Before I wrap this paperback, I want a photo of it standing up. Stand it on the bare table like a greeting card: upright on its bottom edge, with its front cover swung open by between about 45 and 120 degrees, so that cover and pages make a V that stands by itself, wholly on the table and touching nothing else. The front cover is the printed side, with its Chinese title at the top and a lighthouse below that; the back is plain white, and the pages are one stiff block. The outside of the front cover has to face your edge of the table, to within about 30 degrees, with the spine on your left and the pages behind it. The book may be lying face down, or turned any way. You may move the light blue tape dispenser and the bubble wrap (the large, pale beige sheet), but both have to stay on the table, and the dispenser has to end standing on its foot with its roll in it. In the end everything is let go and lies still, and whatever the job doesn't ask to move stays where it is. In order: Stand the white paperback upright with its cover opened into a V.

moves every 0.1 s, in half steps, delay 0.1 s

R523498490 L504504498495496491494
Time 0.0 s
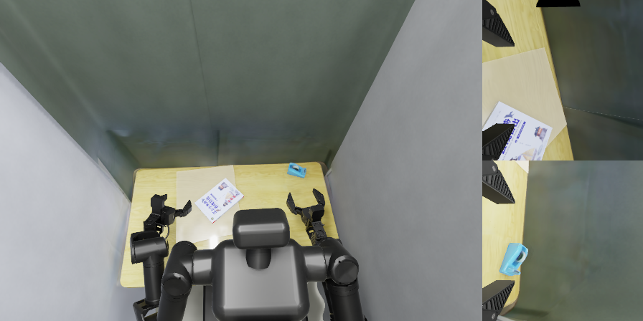C558 R561787388482525595598502518108e583762239 L422792382521557579596501474108e424777255

R545498479 L507508498486494482494
R562498473e556454478 L508504499481492472486
R562500473e569448481 L508504499479490468488
R536504480 L510508500474486459478
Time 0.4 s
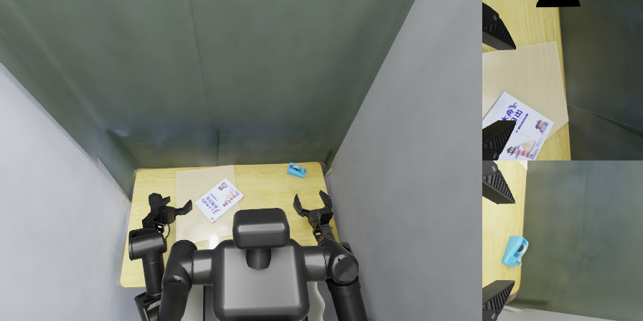C558 R572786384482524595598503518108e589757237 L426796380530564571595475481094e422780263

R515506491 L514510498467482451483
Re538484507 L502516494459478445473e406464538
Re547484512 L510518485448474431480e392446517
R494506498 L511514480441470417473e382426498
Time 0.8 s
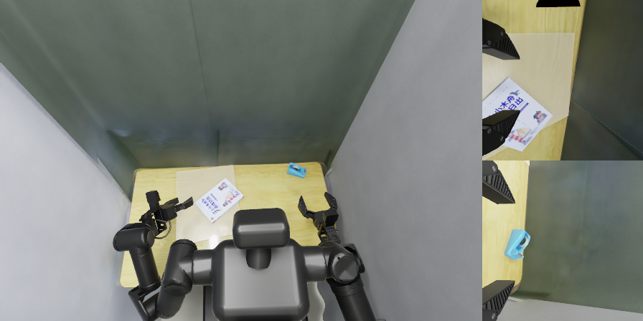C558 R573786383482524595598502518108e595753236 L430799381540566564588454491066e414778269

R495504496 L507510478434466409481e376412486
R500502500 L500516472428464410478e386412483
Re531488509 L490526471427464414486e403420487
Re533488510 L484534475433470429485e428436491
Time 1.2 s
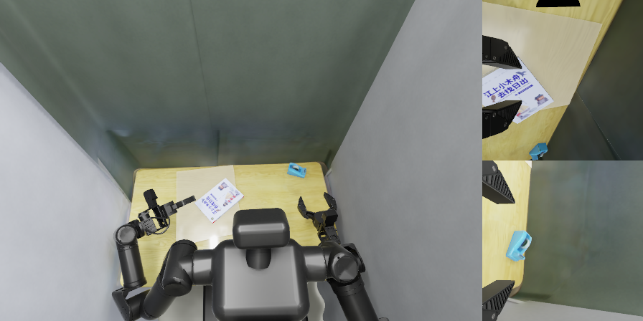C558 R573786383482524595598502518108e597752237 L434798379560560553562423516043e402770268

R497502498 L485540480447476448491e453454498
L490534487473488479494
L501516493492498497500
hold
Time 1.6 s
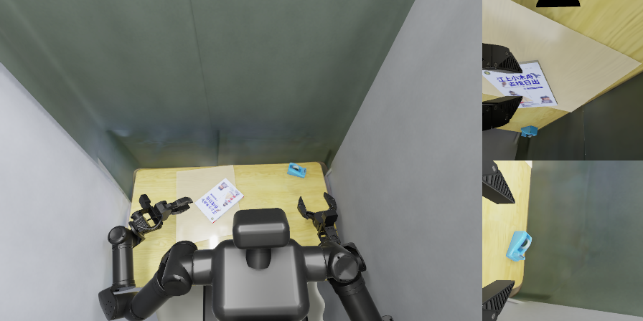C558 R573786383482525595598502518108e599751238 L432803377565559548547419534036e397764267

hold
hold
hold
hold
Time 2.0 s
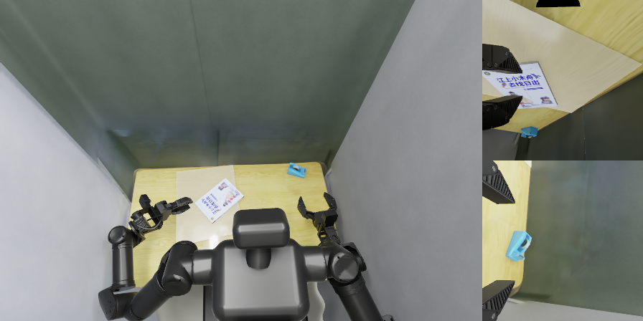C558 R573786383482525595598502518108e600751238 L432803377565559548548419535036e397765268

hold
L509524505
L518546509
L517534508
L514524508
L513528510
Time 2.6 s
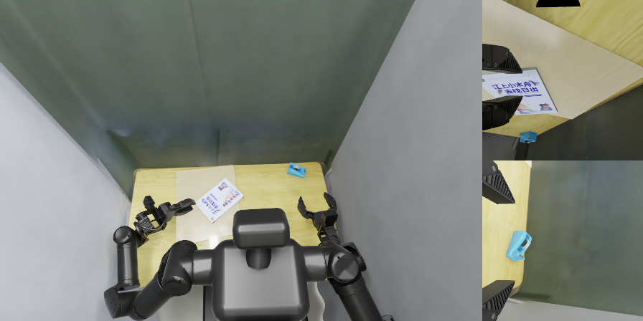C558 R573786383482525595598502518108e600751238 L435810378565559548548419535036e400768269

L517528508
L512520507
L506512505
L505510504
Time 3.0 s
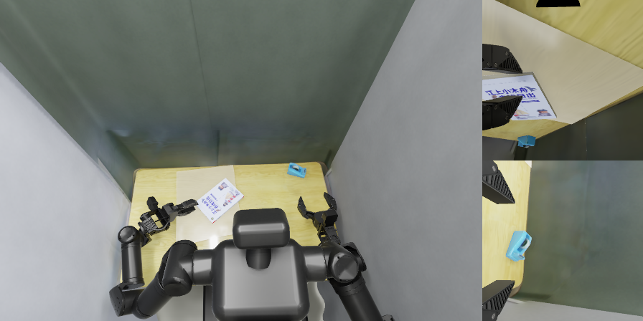C558 R573786383482525595598502518108e600751238 L437815379565559548548419535036e402770271

L503510502
L503512502
L502508501
L502506501e496496502
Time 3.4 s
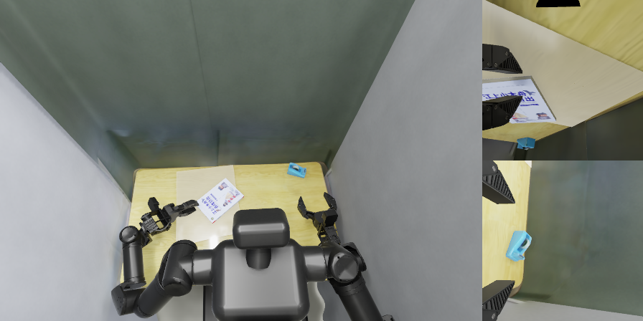C558 R573786383482525595598502518108e600751238 L437817380565559548547419535036e402771271

L502510501e493496502
L501516498
L500516497
L498514496
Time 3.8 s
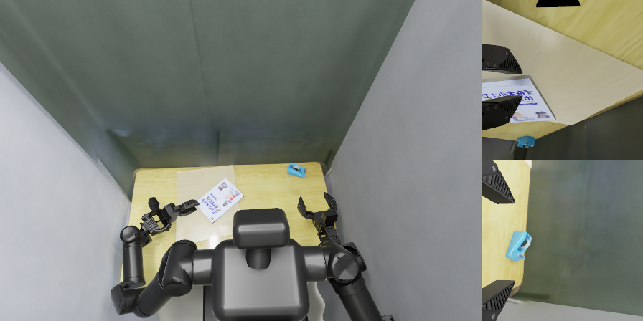C558 R573786383482525595598502518108e600751238 L437818380566558549547418534035e402771271

L498514496
L498512496
L498512496
L498512496
L498512496
L500512497
L498512496
L498512496
L498512496
L498512496
L498512496
L498512496
L501506498
L504498501499496502500
L512498507
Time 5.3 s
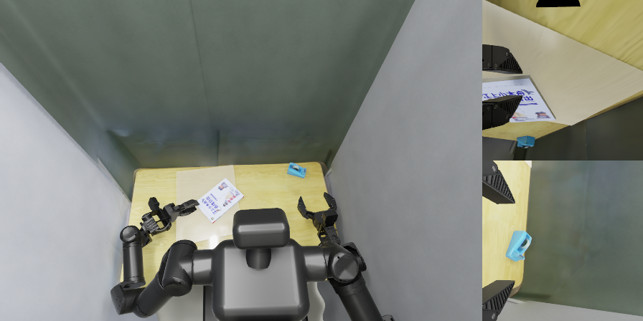C558 R573786383482525595598502518108e600751238 L437818381565558549547419535035e402771271

L517500511
L517498514
L517494514
L517488511
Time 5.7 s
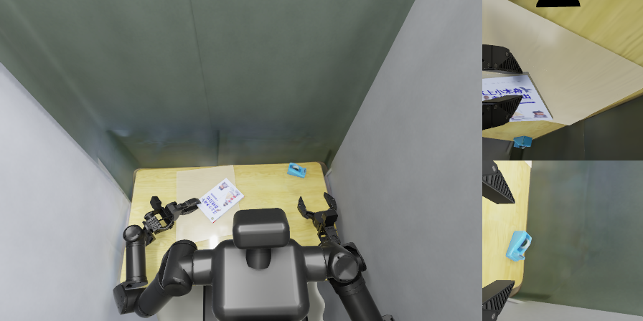C558 R573786383482525595598502518108e600751238 L440817383564559549547419536035e403772272

L515482510
L516482512
L514484514
L516484512506502502500
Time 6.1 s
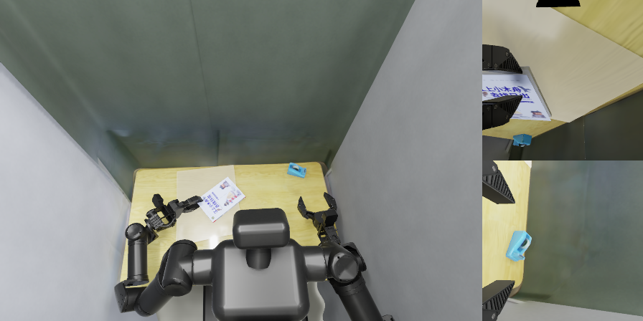C558 R573786383482525595598502518108e600751238 L443815385564559549547419536035e404772273

L514482511510504503500
L513474506523506506500
L510466500534508509500
L509464495537508509500
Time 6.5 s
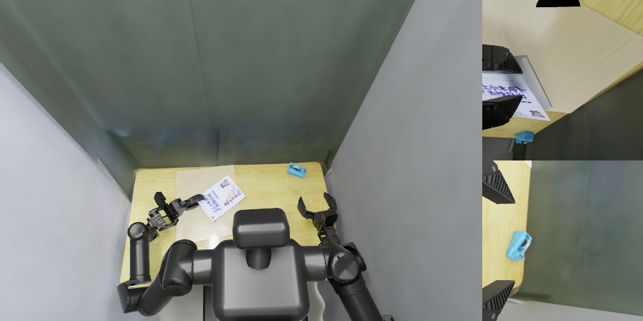C558 R573786383482525595598502518108e600751238 L445811386564554555552417521035e407774271

L507464495537508509500
L510464490537508509500
L514466486535508510500
L519468482535506510500
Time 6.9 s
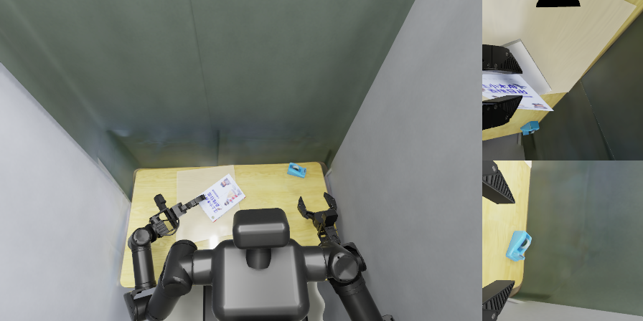C558 R573786383482525595598502518108e600751238 L447805384564543564558419496035e413776264

L523468480535508510500
L526470477535508510500
L526472477535508510500
L528478474534510509500
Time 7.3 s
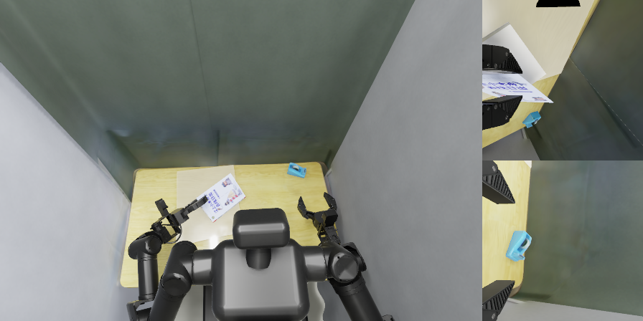C558 R573786383482525595598502518108e600751238 L451798381564530571564428472035e417774254

L528482474534510509500
L528484474534508509500
L530484472534508509500
L528486471534510509500
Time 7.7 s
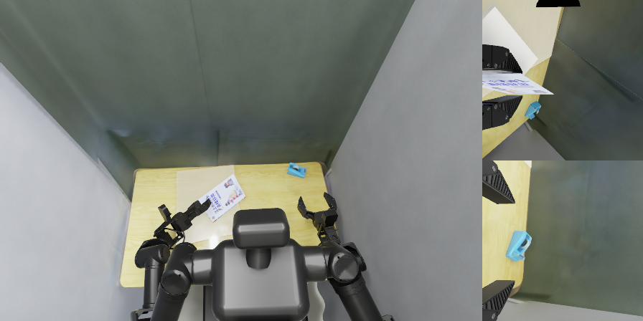C558 R573786383482525595598502518108e600751238 L456794376567516572566443451035e421772247

L525490471534508509500
L522494472534508509500
L524496470532508508500e505498494
L521496473532508508500e498498499
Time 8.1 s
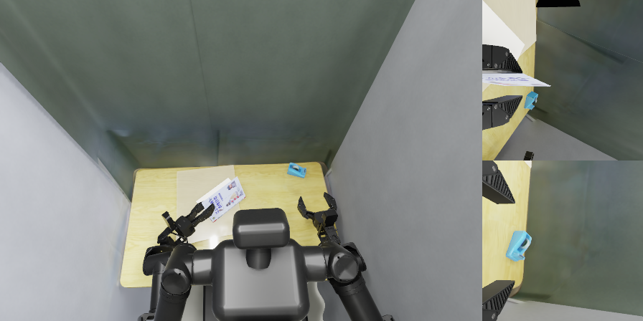C558 R573786383482525595598502518108e600751238 L461791370572500570566466433035e425772245

L520500475527508508500
L515500484519504505500
L504500498510502503489
L495502506503500500489e476498511
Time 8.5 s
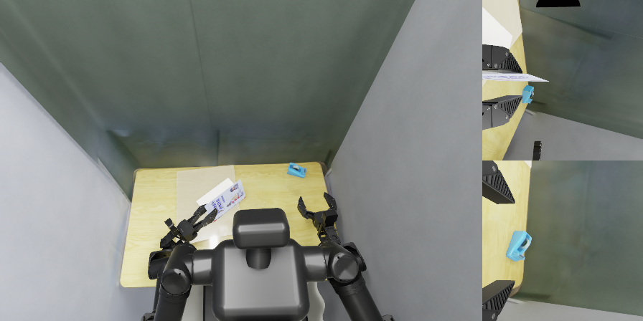C558 R573786383482525595598502518108e600751238 L463791367574495567565475428033e425772245

L490502510500500500479e470496512
L494506508500502500485
L495502506500500500490
L494500508500500500484
